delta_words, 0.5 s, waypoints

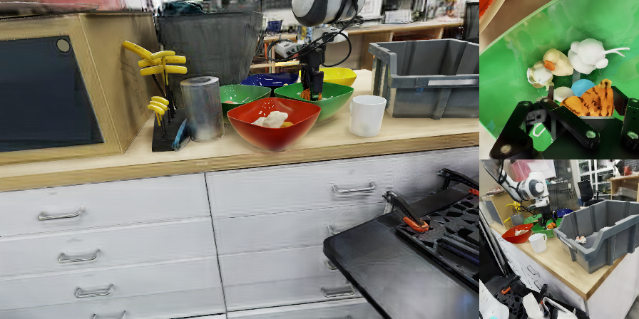R 202 261 825, 0 100 -1, -5 1 100, 77. Camera 305, -4 48 88, 100 7 0

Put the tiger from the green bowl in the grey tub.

R right 6 up 15 tipaway 0 close 1
